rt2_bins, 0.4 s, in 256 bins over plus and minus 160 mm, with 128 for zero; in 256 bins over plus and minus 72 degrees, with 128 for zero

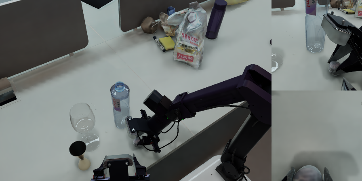R 259 -93 19, 18 60 -78, 95 -30 -1, 30. L 205 5 94, 86 -47 -20, -48 -88 1, 81. Camera -74 127 768, 55 -35 -76, -54 -84 0

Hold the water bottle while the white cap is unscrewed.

0 128 128 126 128 128 128 255 128 128 128 128 128 128 16
